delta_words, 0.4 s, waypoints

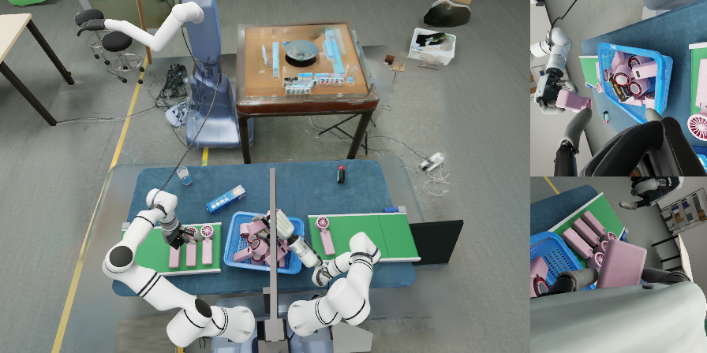R -56 1092 464, -91 40 10, -29 -80 53, 49, tips 0 91 128, -13 128 154, -14 79 84, -31 80 76, -48 86 70. L -292 1109 411, 83 56 5, -56 82 14, 65, tips 18 80 135, 33 139 146, 27 79 92, 41 82 81, 57 89 63. Camera 1394, -2 84 54, 100 2 0

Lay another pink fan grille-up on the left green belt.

R left 14 up 47 near 57 tipaway 23 ccw 14 tipleft 5 close 49t500500500i500500500r500500500 L right 88 up 56 near 2 tipnear 4 cw 1 tipright 25 open 6i500499500
